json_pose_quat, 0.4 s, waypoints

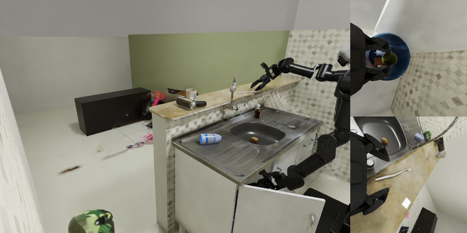R 729 -98 923, 44 59 -67, 80 -60 0, 92. L 354 500 394, 71 27 -65, 37 -93 3, 44. Camera -187 1546 1346, 72 -60 -36, -64 -77 0
{"right": {"position": [0.729, -0.098, 0.923], "rotation": [0.183, -0.818, -0.408, -0.361], "gripper": 0.092}, "left": {"position": [0.354, 0.500, 0.394], "rotation": [0.067, -0.892, -0.177, -0.411], "gripper": 0.044}}

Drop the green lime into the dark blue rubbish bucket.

{"left": {"position": [0.367, 0.511, 0.393], "rotation": [0.085, -0.897, -0.179, -0.396], "gripper": 0.000}}
